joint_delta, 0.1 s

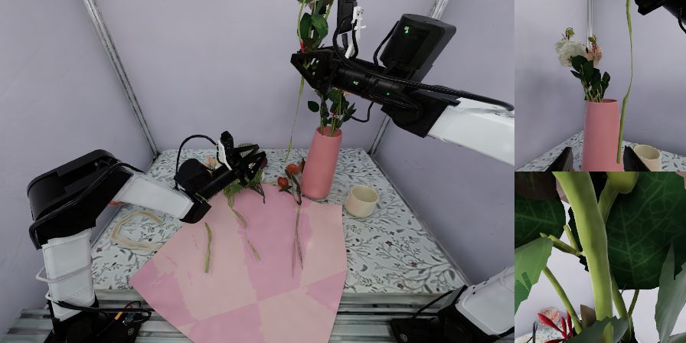R joints 33 91 94 9 -25 4, 364 -72 505, 51 84 19, 85 -53 2, 26. L joints -41 115 56 83 18 -8, 356 17 275, 45 -81 37, -87 -48 -1, 39. Camera -91 8 579, 77 2 -64, 2 -100 -1

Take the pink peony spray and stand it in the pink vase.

R481449501450546481474 L527432441496549491501
